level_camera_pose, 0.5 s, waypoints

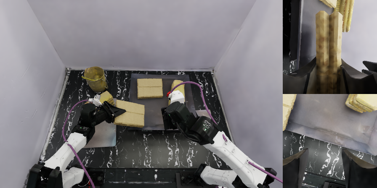R 160 706 314, -15 70 69, 96 -5 27, 59. L -84 794 387, 68 32 66, 33 -94 11, 28. Camera 985, 2 85 53, 100 -3 0
R540677328485570569596495527059 L479698347568532566533406511028

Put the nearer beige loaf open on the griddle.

R565671331492566574597488521060 L494696358563526573535406503025
